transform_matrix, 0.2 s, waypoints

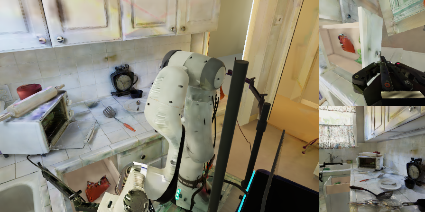R 116 352 -64, 49 -16 -86, -80 29 -52, 0. Camera -324 661 721, 54 -70 -47, -79 -61 0
matrix: -0.332 -0.804 0.493 0.116 -0.943 0.293 -0.158 0.352 -0.018 -0.517 -0.856 -0.064; gripper: 0.000

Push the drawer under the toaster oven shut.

matrix: -0.344 -0.807 0.481 0.104 -0.939 0.291 -0.183 0.368 0.008 -0.514 -0.858 -0.114
